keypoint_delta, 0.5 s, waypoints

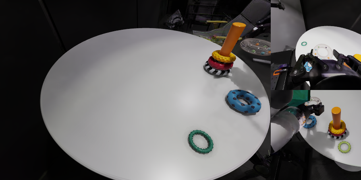R 344 179 343, -85 51 -17, -19 0 98, 85. Camera 359, -1 72 69, 100 1 0

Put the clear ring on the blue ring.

R511612440493501528505500475
